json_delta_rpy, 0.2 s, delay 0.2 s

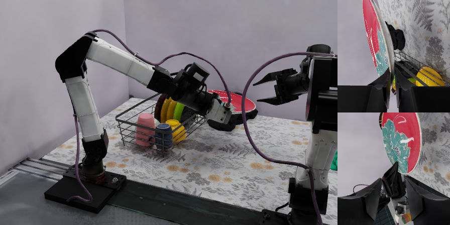R 289 -144 267, 51 75 -42, -25 -34 -91, 46. L 269 11 198, 74 -45 -51, -45 25 -86, 6. Camera -684 -224 579, 86 35 -38, 37 -93 0

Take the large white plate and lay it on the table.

{"right": {"grip": 0.50}, "left": {"position": {"x": 2.1, "y": -0.6, "z": 6.9}, "rotation": {"roll": -1.2, "pitch": -1.3, "yaw": 0.2}, "grip": 0.00}}
